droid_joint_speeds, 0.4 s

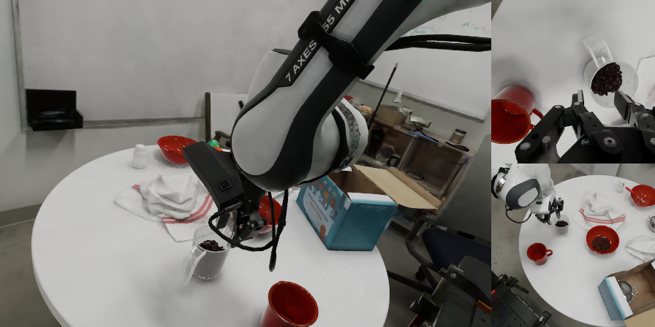R joints 40 39 -18 -128 31 168 97, 526 144 130, 11 -3 -99, 97 -19 12, 42. Camera 247 497 485, 57 -71 -41, -69 -69 24

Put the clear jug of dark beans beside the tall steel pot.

[-0.15, 0.25, 0.15, 0.17, 0.05, 0.11, -0.05, 0.50]
